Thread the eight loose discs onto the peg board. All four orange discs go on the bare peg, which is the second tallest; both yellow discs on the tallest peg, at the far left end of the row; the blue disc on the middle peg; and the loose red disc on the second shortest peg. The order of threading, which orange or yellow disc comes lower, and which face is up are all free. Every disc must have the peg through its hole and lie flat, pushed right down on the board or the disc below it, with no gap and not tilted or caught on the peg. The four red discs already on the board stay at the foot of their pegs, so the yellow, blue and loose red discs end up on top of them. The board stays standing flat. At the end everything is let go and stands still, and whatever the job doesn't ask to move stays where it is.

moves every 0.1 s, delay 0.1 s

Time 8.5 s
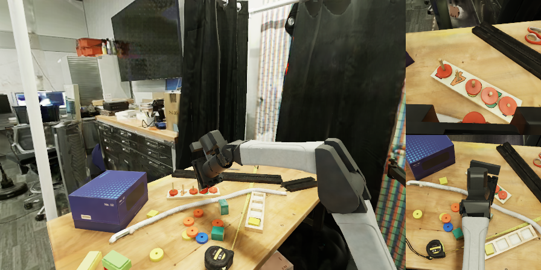C515 R497594420460560569586499551032

R498502527503507502490
R494502523502505502490
R496501519501504502490
R499501515501503501490
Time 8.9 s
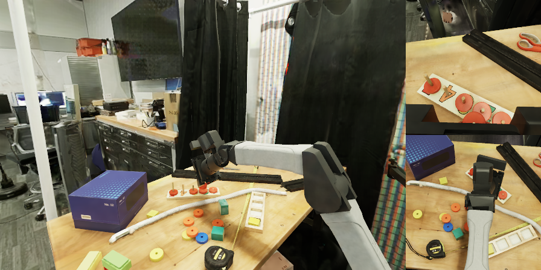C515 R495595427461558571588499548032

R503504512500503500490
R505507510
R505509509
R505510509
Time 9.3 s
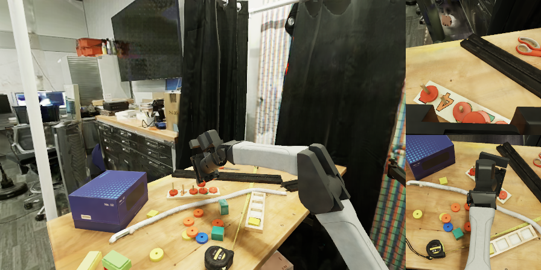C515 R495595430462558572588500547032

R505508508
R504505506
R502502504
R501501503
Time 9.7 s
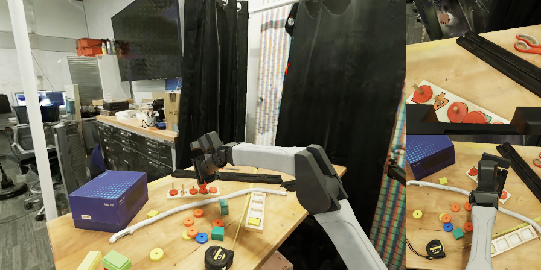C515 R496597431463559572589499546032

R501501503
R501501503
R501501503
R500501502
hold
